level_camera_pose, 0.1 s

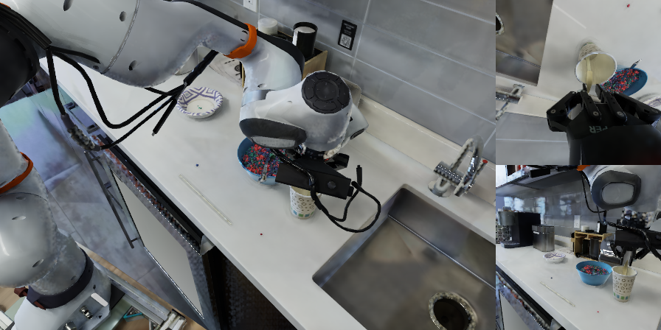R 156 607 544, 14 91 40, -94 0 33, 28. Camera 741, 0 74 67, 100 0 0
R539652386514591540406500533028

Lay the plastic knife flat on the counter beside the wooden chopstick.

R540652386514591540406500533028
